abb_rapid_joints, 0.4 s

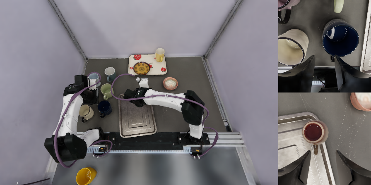R joints 63 112 88 -59 51 62, 266 -13 116, 72 -27 -64, -13 -96 25, 49. L joints 9 64 57 -63 3 8, 208 335 149, 34 0 -94, 0 -100 0, 39. Camera -108 18 852, 48 3 -88, 0 -100 -4
T_ROB_R: MoveAbsJ [63.3,112.1,88.4,-58.6,51.5,61.7], vmax, fine, tool0;
T_ROB_R: g_MoveTo 49.3;
T_ROB_L: MoveAbsJ [8.6,64.0,57.2,-62.5,3.5,8.1], vmax, fine, tool0;
T_ROB_L: g_MoveTo 39.1;

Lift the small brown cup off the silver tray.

T_ROB_R: MoveAbsJ [62.9,116.2,81.2,-48.0,50.6,61.5], vmax, fine, tool0;
T_ROB_R: g_MoveTo 47.6;
T_ROB_L: g_MoveTo 40.1;
